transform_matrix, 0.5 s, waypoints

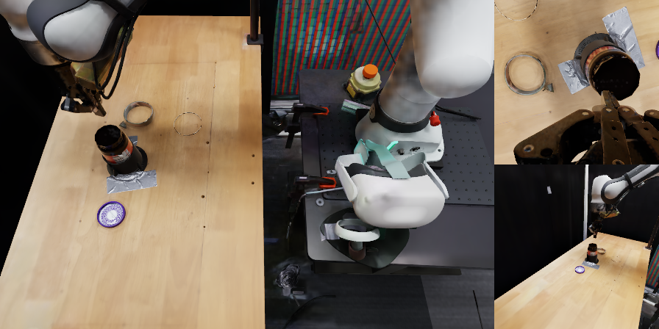R 669 84 192, -1 3 -100, 20 98 3, 0. Camera 320 480 745, 3 -46 -89, -100 -7 0
matrix: -0.980 0.197 -0.009 0.669 0.196 0.980 0.035 0.084 0.016 0.033 -0.999 0.192; gripper: 0.000

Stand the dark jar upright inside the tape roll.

matrix: -0.982 0.189 0.002 0.670 0.189 0.982 0.029 0.090 0.004 0.029 -1.000 0.188; gripper: 0.040
